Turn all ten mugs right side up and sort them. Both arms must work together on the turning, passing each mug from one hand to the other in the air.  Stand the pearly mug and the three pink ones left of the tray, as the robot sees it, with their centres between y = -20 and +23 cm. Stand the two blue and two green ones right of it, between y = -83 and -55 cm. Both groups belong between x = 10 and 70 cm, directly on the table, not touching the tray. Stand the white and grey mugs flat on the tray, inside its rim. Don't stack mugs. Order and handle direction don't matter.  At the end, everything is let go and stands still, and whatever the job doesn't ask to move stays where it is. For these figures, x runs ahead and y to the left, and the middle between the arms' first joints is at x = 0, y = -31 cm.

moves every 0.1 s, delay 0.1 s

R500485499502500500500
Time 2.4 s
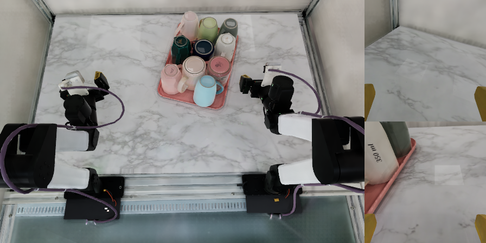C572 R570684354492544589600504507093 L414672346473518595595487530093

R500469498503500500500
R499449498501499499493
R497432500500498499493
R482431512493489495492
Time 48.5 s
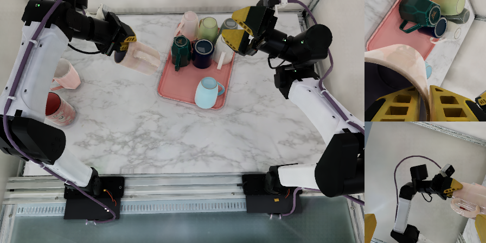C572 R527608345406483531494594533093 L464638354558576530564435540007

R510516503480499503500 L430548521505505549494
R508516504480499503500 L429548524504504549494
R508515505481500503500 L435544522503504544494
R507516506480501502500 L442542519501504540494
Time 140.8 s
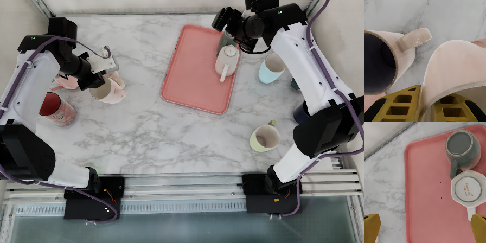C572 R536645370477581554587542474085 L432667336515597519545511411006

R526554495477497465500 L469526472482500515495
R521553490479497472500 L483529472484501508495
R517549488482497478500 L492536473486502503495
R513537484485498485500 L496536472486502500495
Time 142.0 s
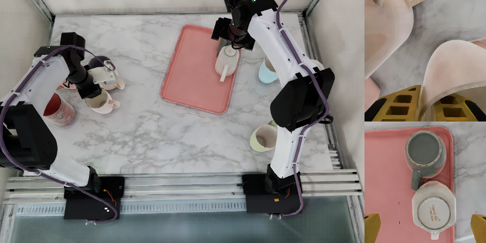C572 R542661375505592539596507472085 L422682334498599510547510412006

R505512486492499496500 L499507472487503499495
R504508489494500497500 L499506474488503499495
R503504493496500498500 L499506474488502499495
R502503496 L499506474488502499495
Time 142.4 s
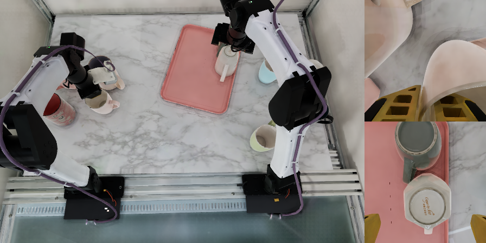C572 R543664372508594534596501473085 L422683334498599510546510412006

R501501498 L500505475488501500495
L501505476489501500495
R499498501 L501505477489500500495
R500498501 L501504481491500500495
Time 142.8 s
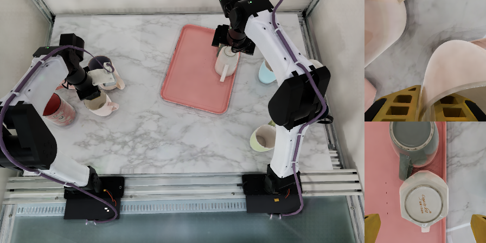C572 R544665371509594532596500473085 L422683332499600507545507411006

R499498501 L501503485493500500495
R499498501 L501503487494499500495
R500498501 L501503487494499500495
R500498501 L501503490495499500495
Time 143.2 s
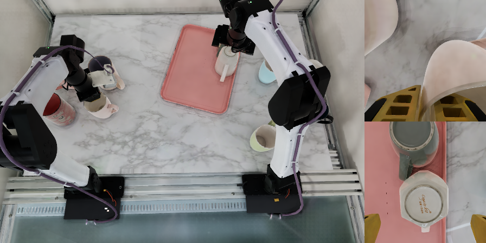C572 R544665371509594532596500473085 L422683330499600504545504411006

L500502494497499500495
L501502495
L501502495
L500502496
L501502496
L501502496
L501502496
L500502496
L500502496
L500502496
L500502497
L500502497
L500502497
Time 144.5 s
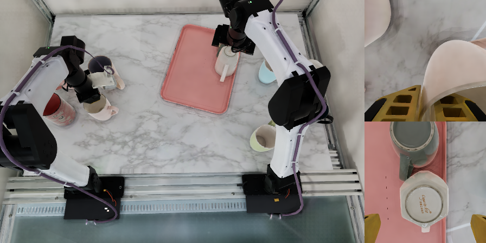C572 R544665371509594532596500473085 L422683329499600501545502411006

L501502497
L501502497
L500502497
L500502497
L500502497
L500502498
L500502498
L500502498
R498507505503500501500 L500502498499500500533
R495514511505500502500 L500502498499500500533
R497529511504500502500 L500500501500500500523
R499539509502500501500 L500492514507500500500
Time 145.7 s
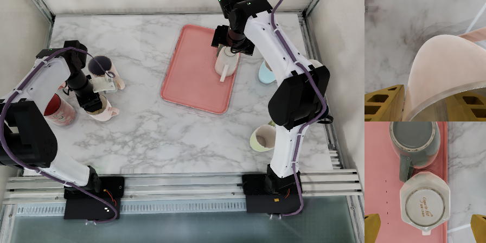C572 R543668372509594532596500473085 L422686324499600493545494411037

R500538507 L500490519509500500500
R500533507502500501500 L500491518509500500500
R500524507501500501500 L500491518509500500500
R500517506 L500492516508500500500
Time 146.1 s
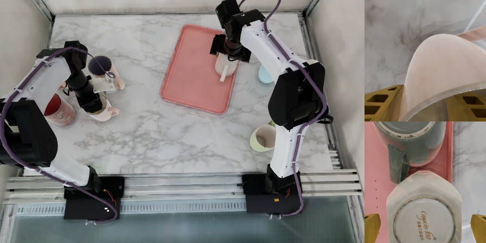C572 R543677371510594531596499473085 L422686324499600493545494411037

R499514504 L500493514507500500500
R500515502 L500494510506500500500
R500515501 L500496505504500500500
R500515500 L500497502
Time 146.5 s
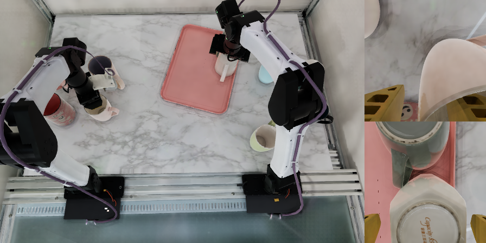C572 R543678373509594533596500473085 L422685327499600498545499411037

R500515500
R500515500
R500513500
R500509501
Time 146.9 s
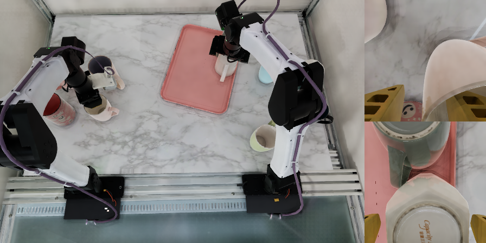C572 R543679372509594533596500473085 L422684328499600500545501411037

R500506501
R500505500 L500501498
R500503500
R501502499
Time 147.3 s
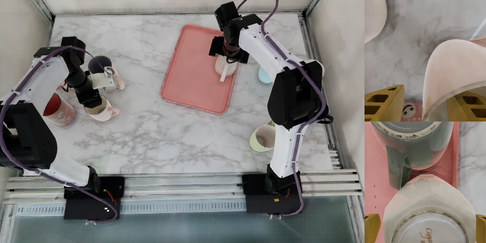C572 R543681373509594533596500473085 L422684328499600500545501411037

hold
hold
hold
hold
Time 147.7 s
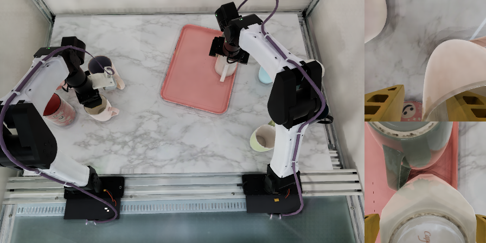C572 R543681373509594532596500473085 L422684328499600500545501411037

hold
R500499499500500500460 L501491496
R500499500500500500460 L501481493
R499499500500500500460 L502461491500498499500
R499499500500500500460 L504442490500497498500
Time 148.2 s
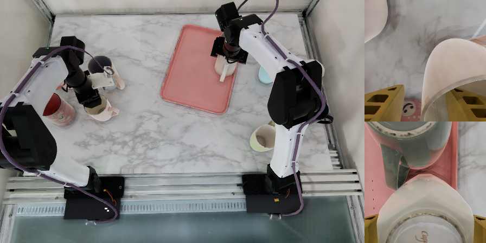C572 R543681373509594532596500473074 L422682328499600501545501411037

R499499500500500500460 L512442510507487493500
L521451526512479488500
R500490497 L535467543516469478500
R501480494 L544474557520463470500
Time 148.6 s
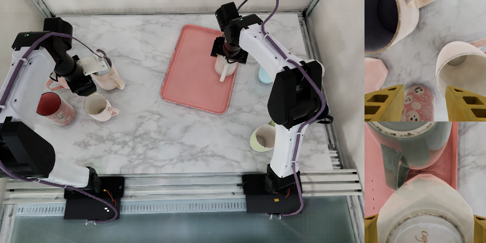C572 R543681373509594532596500473074 L424665333502599514556510418037

R498452486499500504490 L553471567522462463500
R495424480499499508490 L557463575525463458500
R484393474503499522490 L559454574524466454500
R475374472508500534490 L560447571523470450500
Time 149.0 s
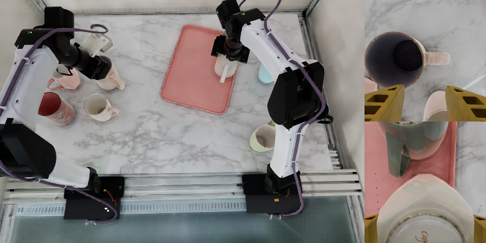C572 R542675370505596527597502474074 L436658348521591536584502445037

R470372465509500545490 L561441562519475447500
R466373462510501552490 L561439553516480445500
R463382460510500556490 L561437540512487444500
R460388460509499558490 L560434531510493444500
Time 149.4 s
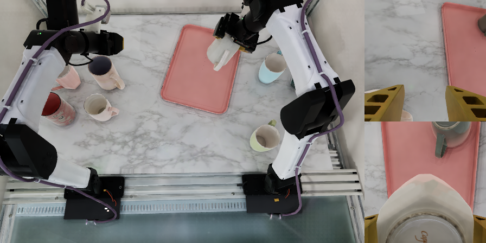C572 R536646363470590532589538474074 L451646364544568558590469468037

R458390460510497559490 L558430519508499444500
R457387463512496560490 L557427510507504445500
R459384466514496560490 L554428497504510447500
R461380467516495561490 L552428487502515450500
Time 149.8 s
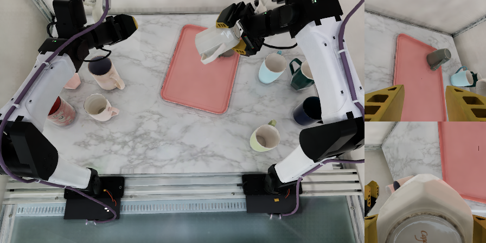C572 R528626352433566533559575469074 L466634369567539563566429475037

R466401475512496553490 L548432474500520454500
R470422483509496545490 L544436464499523457500
R476445490506496532490 L539447455497526463500
R482462494505496521490 L534455450497528467500
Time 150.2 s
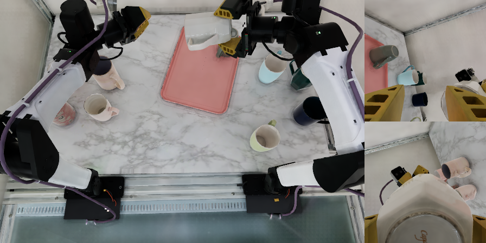C572 R521614348414535537520591463074 L479623364585510551525406477037

R487459491509495514490 L532465455497524475500
R490455489513495511490 L532475462498520482500
R491455489514494509490 L526482474501514489500
R492458488514494508490 L519489484502509493500
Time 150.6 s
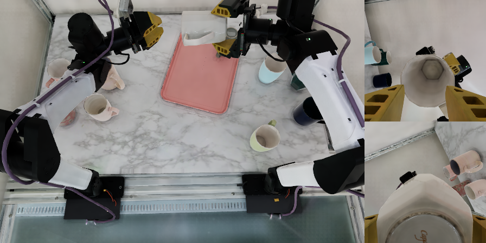C572 R519615349412529537512590458074 L489617353594493533498401484037

R492459487514494508490 L510494493503505496500
R492460488514495507490 L506498497503503498500
R494462489513495506490 L505500498504502498500
R497466490512497505490 L505500499504502499500
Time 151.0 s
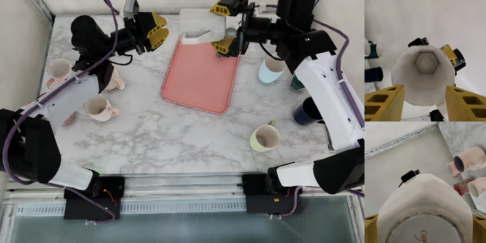C572 R517612348410526535510591459074 L491615350595489529493401486037

R500471493511498504490 L505500499504502499500
R500478497509500503490 L505500499504502499500
R500488501505500501490 L504501500504501499500
R500497504 L502502501
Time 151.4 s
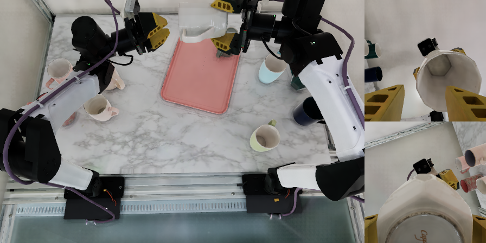C572 R516605345408518534507595468074 L492614350595488528493402484037

R500501504 L501503502
R500503504 L500502501
R500504504
R500506504
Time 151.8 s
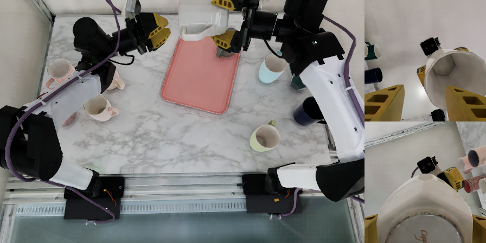C572 R516603345408517535506595470074 L492614350595487527492402481037

R500506504
R501507504
R500507504
R500508504
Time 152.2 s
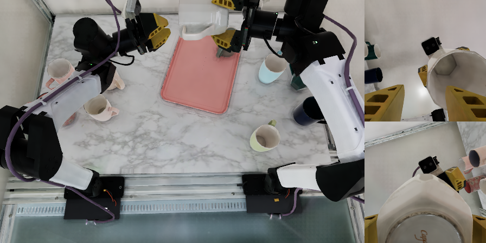C572 R516602345408517535506595470074 L492615350595487527492402481037

R501507503
R501505502
R501503502
R501502502
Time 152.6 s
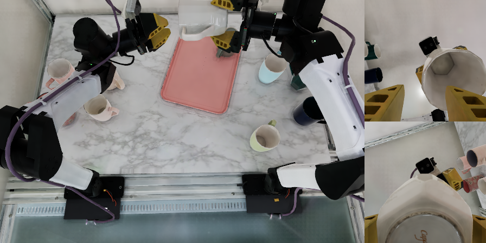C572 R516604346408518534507595468074 L492615350595487527492402481037

R501501502
hold
hold
hold
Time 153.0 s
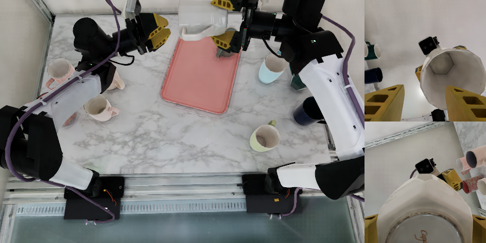C572 R516604346408519535507595469074 L492615350595487527492402482037

L511499503499499501500
L521498506499497501500
L534497505499498502500
L540493508500496501500
L532491509501496501500
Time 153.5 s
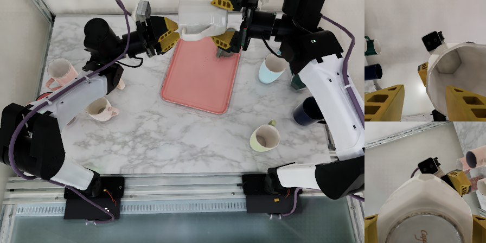C572 R516604346408519535507595469074 L501616348596489524493402484037

L522492508501496501500
L509493510501495501500
L504493509501496500500
L503492507502497500500
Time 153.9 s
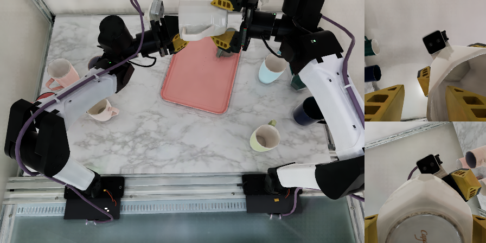C572 R516604346408519535507595468074 L507616348596490524494401484037

L502492507502497500500
L502492506502497500463
L502492506502497500463
R499497498 L502497504500498500483
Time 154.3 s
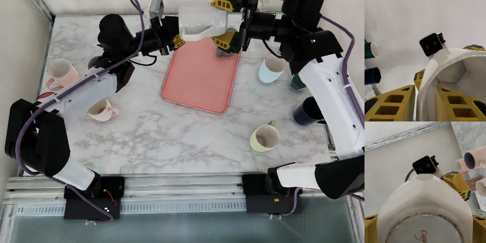C572 R517605346409520535509595469074 L507615349596490526494401485013

R499497498498500502490 L502496502504499500491
R499497498497500503490 L502496502505499500492
R499497498497500503490 L502496501505499500492
R499498497496500502520 L501497500505499500492
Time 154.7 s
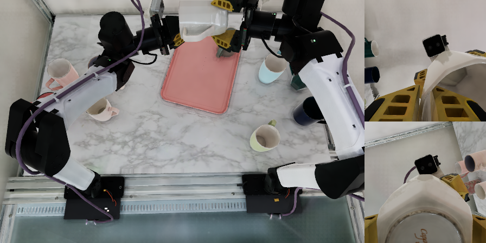C572 R517605347409519536509596473074 L508615350596491526494401487008

R499499497496500502520 L501498500505499500492
R499500497496500502517 L501498499504499500493
R499501496 L498496499
R498501495503498499500 L498497499497500498494
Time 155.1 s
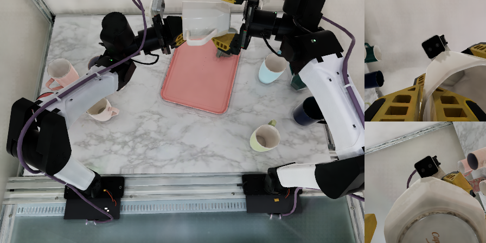C572 R517604347409518537505594466093 L509615350596490527496402480007

R498501495504498498500 L498497499496501498494
R502502494504497498500 L491493495498502498494
R506503494504497497500 L484489491499503498494
R519507504506501493500 L476501494497502504494
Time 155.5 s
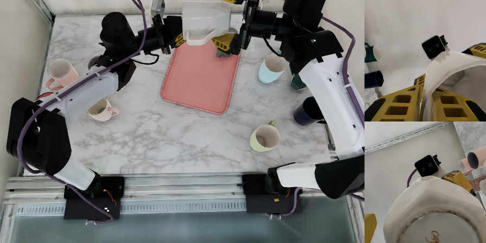C572 R517604347408518536505594467093 L509615350596490527496402481007

R533511515507506488500 L469513495495501510494
R536522534510512480500 L468532498494499524494
R536531553513516473500 L472547496493500536494
R530546566514517466500 L477552492494501545494
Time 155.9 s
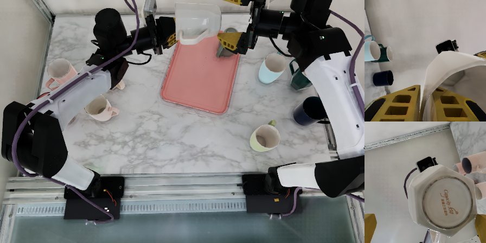C572 R522604349410521539512596475093 L502621354595503532508401485007

R529566571510517461500 L478549489497502549494
R532585567504516456494 L478544491500502550494
R534591561501515453494 L478548494500502551494
R537590553501511450500 L477555494497501552494
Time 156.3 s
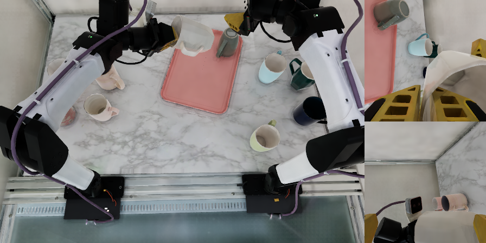C572 R526612368424536554536593490089 L498634355582547534553416488007

R538589545500508447500 L475556495496500552494
R540589537498503445500 L474550496496499551494
R543590532495501443500 L474543498497499549494
R546591525492498442500 L478541500498498545494
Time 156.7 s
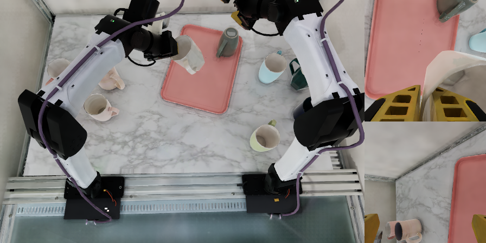C572 R531629382446557562569572494087 L495653356546583532589455490007

R548590519490495441500 L480542501497498542494
R547589512487493444500 L486545501498497531494
R545586508486492447500 L491545502498498522494
R539580504485493456500 L490537498498497513494
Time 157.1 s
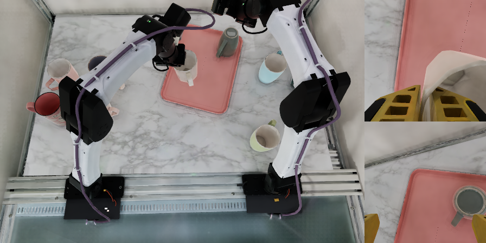C572 R537647391472574561593536499087 L495669357511595530599492488007

R533574501485494464500 L489531496497497507494
R528559496486496474500 L490522496497497503494
R524547493488498480500 L492514497498498501494
R522536490489500485500 L495506500
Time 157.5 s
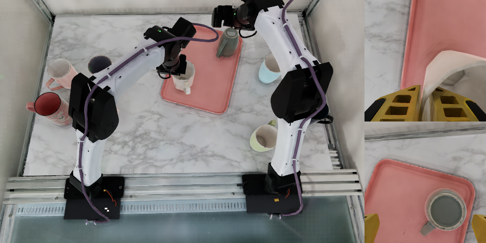C572 R541660394486581556599513505087 L492679355502596527599502488007

R521533490489501486500 L496503500
R520533490489501487500 L496503500
R520533490489501487500 L496503500
R519533490489501488500 L496503500
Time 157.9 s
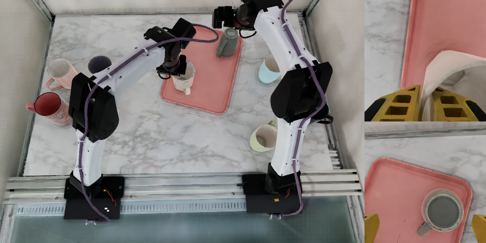C572 R542660394488582557599511506087 L492679355502596527599502488007

R519533490489502488500 L495503500499497499494
R518531489489502489500 L495503500499497499494
R515524490491502492500 L497503499
R511512492494501495500 L498503499
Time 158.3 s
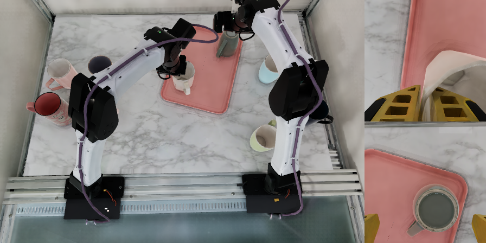C572 R544667393494585552600504505087 L492680355502596528599502488007

R507503495497501497500 L498503499
R503500497 L498503499
R501498499 L498503499
R500498501 L498502499
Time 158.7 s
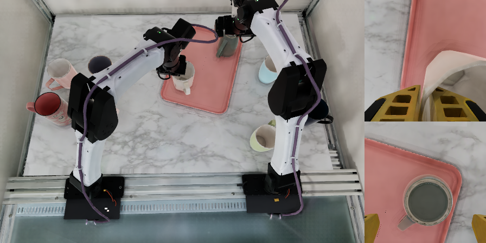C572 R546669391498588548600500505087 L492680355502596528599501489007

R499498501 L499502499
R498498501 L499502499
L499502499
L499502499
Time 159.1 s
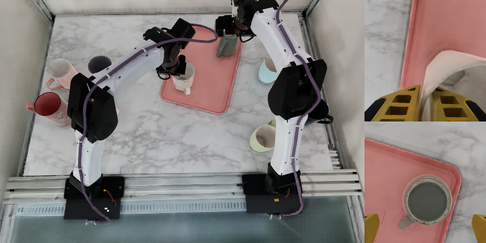C572 R546669391498588548600500505087 L492680355502596528599501490007

L499502499
L499502499
L499502499
L499502499
L499502499
R500506507502500501500 L499502499499501500532
R501512512504500502500 L499502499499501500532
R501524515503500502500 L499501498499501501523
R500538516 L501497498
R502545512 L503497498
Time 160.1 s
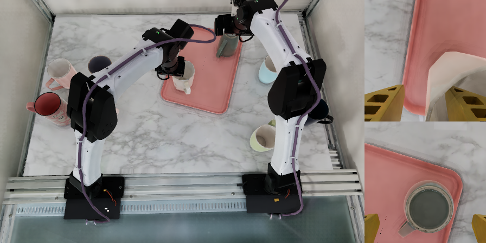C572 R545670394497586551600501505087 L491681355502596527600501490037

R502545508498500500500 L503497498
R502532505 L502497498
R501519505500499501500 L501497499
R502512503 L500498499
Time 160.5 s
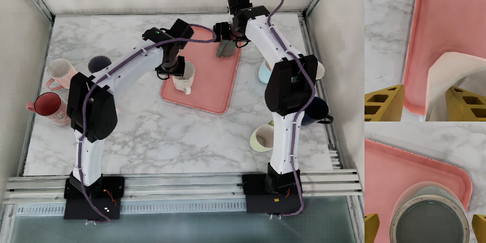C572 R546681395498587549600500504087 L491680355502596528600500490037

R502510502
R502511501 L500500498
R502511500 L499502497
R502511500 L499502497
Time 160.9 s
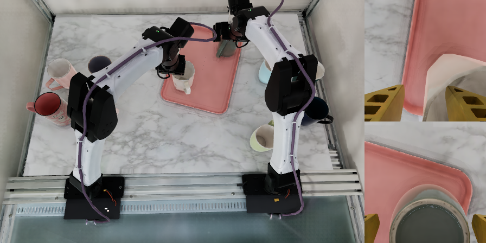C572 R546680396498587549600500504087 L492680356503596528600500490037

R502512500 L500501498
R501510500
R500507500
R498504500
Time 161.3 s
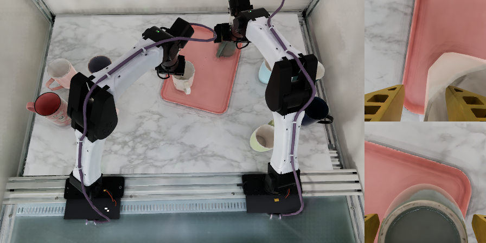C572 R547683396498587549600500504087 L491680356502596527600501490037

R498501499
hold
hold
hold
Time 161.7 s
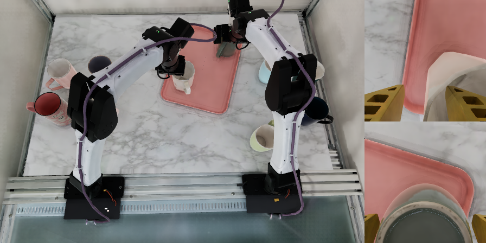C572 R546684396497587549600500505087 L492680355502596527599501490037

hold
hold
R500499500500500500460 L499497499
R500499500500500500460 L498494498
R500499500500500500460 L498483497
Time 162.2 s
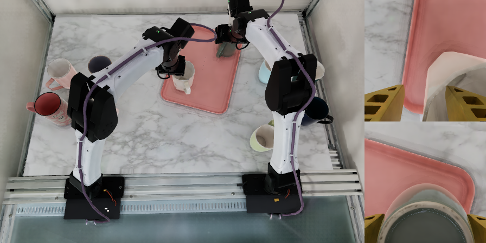C572 R546684396497587549600501505074 L492680355502596527599501490037

R500499500500500500460 L498472496499499500500
R500499500500500500460 L503460497499499496500
L507456497499498493500
R500486497 L514464495496496486500
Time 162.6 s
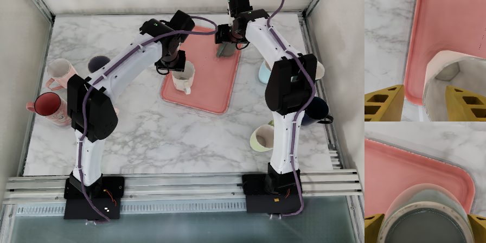C572 R546684396497587549600501505074 L492671356504596529599499490037

R500474495 L520471493494495480500
R495427489509501508490 L526474493491493473500
R489380484518501515490 L531470495490491467500
R483353469528502530490 L533458498490491463500
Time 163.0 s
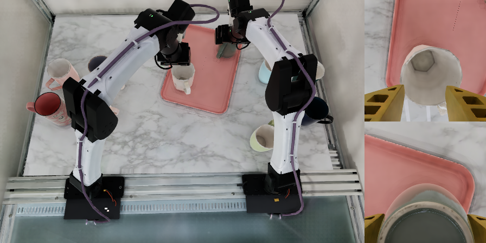C572 R546682394496588547600502505074 L499663353519595523598482492037

R480334458537503542490 L533448501491491460500
R481360446535505550490 L534436503493492458500
R481392449531505554490 L534428502494494458500
R481420451527505555490 L532417499495496457500
